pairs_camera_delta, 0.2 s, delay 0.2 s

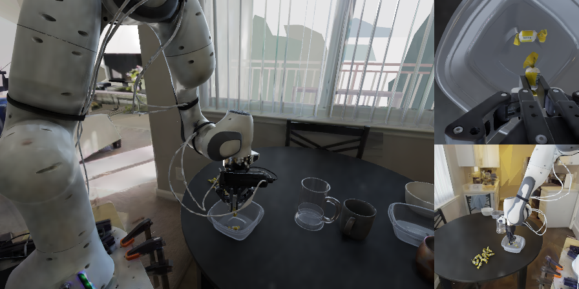R 58 221 819, -2 92 39, -100 -1 -4, 14. Camera 584, 0 -92 -40

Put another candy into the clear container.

position x=+1 y=+30 z=+9 rotation rx=+0.2 ry=+0.3 rz=-0.8 grip=-11
